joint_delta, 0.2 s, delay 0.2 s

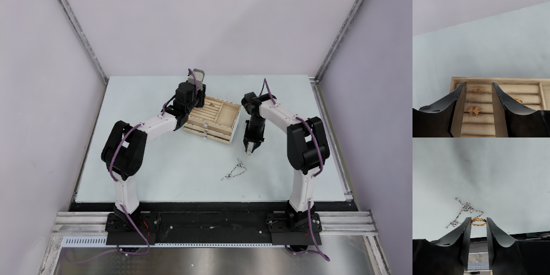R joints 21 113 85 -65 -3 36, 293 -160 63, -6 2 -100, -25 -97 -1, 20. L joints -29 111 75 18 -9 -3, 507 51 169, 90 -33 -30, -34 -94 1, 32. Camera -181 14 952, 51 1 -86, 0 -100 -1

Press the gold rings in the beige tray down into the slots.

R500500500500500500490 L501517493550499509470
